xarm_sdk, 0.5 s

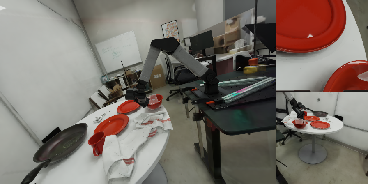R 408 -101 42, 24 -75 -62, -70 -58 42, 5. Camera 280 567 391, 22 -93 -30, -94 -12 -30
arm.set_servo_cartesian([408.1, -100.9, 42.0, 145.8, -41.3, -26.3])
arm.set_gripper_position(57)

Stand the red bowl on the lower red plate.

arm.set_servo_cartesian([446.3, -112.6, 124.8, 147.3, -44.1, -17.5])
arm.set_gripper_position(0)
